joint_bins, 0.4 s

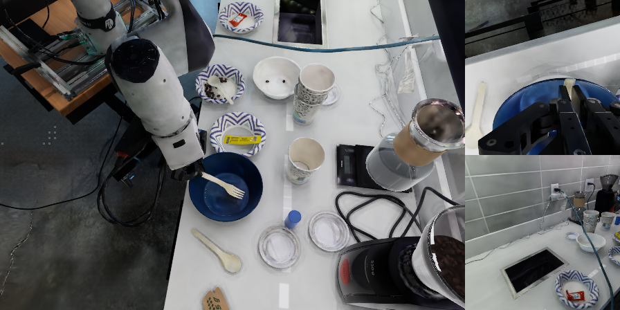R joints -12 28 -7 -99 12 133 -44, 670 -191 83, 15 6 -99, -35 94 0, 10. Camera 924 -353 723, -31 34 -89, 75 66 0

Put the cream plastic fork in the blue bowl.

131 129 125 129 130 128 127 0
